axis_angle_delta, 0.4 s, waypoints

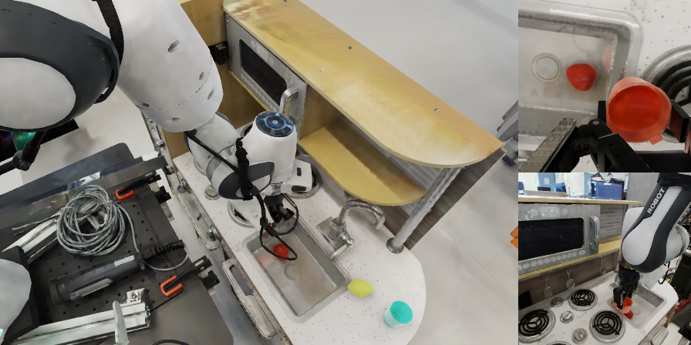R 562 -44 135, -3 2 -100, -21 98 2, 58. Camera 329 -398 912, 30 51 -81, 86 -51 0

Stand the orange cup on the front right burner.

position: 0.4 7.2 -0.1; rotation: -0.07 -0.07 -1.00 18.3; gripper: 1.9
